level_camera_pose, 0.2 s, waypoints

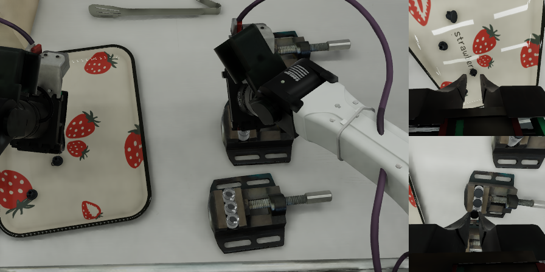R 79 757 333, -12 89 44, 98 5 17, 16. L -252 796 302, 7 93 37, 99 -2 -12, 24. Camera 857, 1 93 37, 100 -2 0
R520689333488589544598505517016 L437699325507593537599498488024

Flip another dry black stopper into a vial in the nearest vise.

R520687333490589545598501518000 L437700324506593535599499487025
